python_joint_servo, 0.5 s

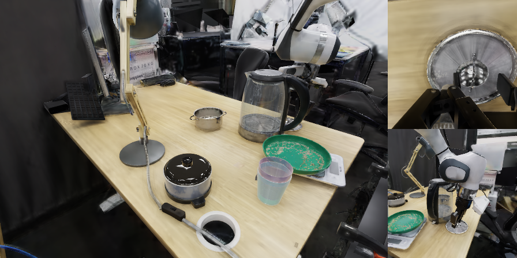R joints -7 41 -22 -112 41 137 -146, 514 -254 26, 1 22 -98, -100 7 1, 52. Camera 209 526 406, 66 -58 -49, -67 -74 -2
arm.servo_j([-0.123, 0.713, -0.390, -1.952, 0.713, 2.391, -2.548])
arm.gripper.move(0.052)

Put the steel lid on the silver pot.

arm.servo_j([-0.131, 0.723, -0.383, -1.943, 0.726, 2.392, -2.556])
arm.gripper.move(0.053)
